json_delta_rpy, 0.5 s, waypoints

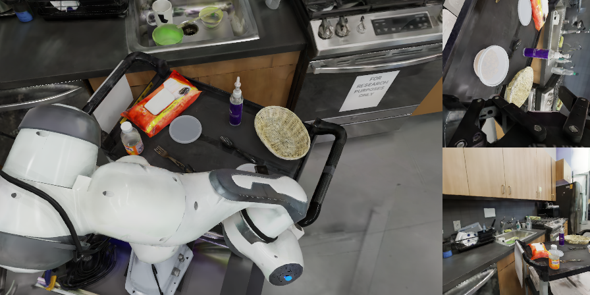R 201 -233 191, 80 27 -53, 50 18 85, 88. Camera -230 -234 1078, 49 12 -86, 24 -97 0

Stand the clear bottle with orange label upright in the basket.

{"arm": {"position": {"x": 67.5, "y": 83.8, "z": -18.7}, "rotation": {"roll": 2.2, "pitch": 18.1, "yaw": 25.6}}}
